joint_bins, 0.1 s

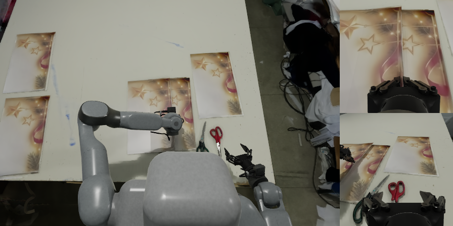R joints 43 -61 -107 137 42 -19 -17, 290 -328 146, 77 23 -59, 27 -96 -3, 89. L joints -20 -73 85 -96 -140 -9 -67, 496 -13 45, 49 1 -87, 8 -100 3, 9. Camera 32 -2 1233, 38 0 -93, 1 -100 0

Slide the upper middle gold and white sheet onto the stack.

128 128 128 128 128 128 128 255 130 120 126 135 126 128 126 0
